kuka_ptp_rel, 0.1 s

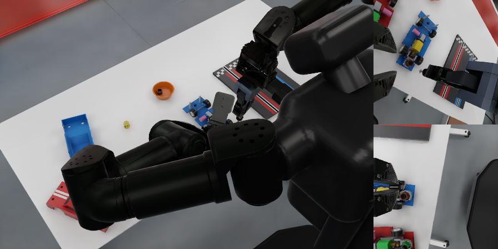R joints -95 -41 116 -119 28 -16 62, 346 -81 108, 12 5 -99, -20 98 2, 7. L joints -76 62 -111 -142 76 25 34, 309 19 130, 43 -57 -69, -82 -57 -4, 32. Camera -280 566 1170, 51 -36 -78, -59 -81 -1

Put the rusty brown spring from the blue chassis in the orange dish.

R: PTP_REL {A1 -0.44, A2 -1.68, A3 0.51, A4 -1.84, A5 3.12, A6 -1.14, A7 -1.09}
R: GRIP(0.0)
L: PTP_REL {A1 0.91, A2 -2.02, A3 -0.06, A4 2.24, A5 -0.54, A6 -0.88, A7 -0.01}
L: GRIP(33.0)
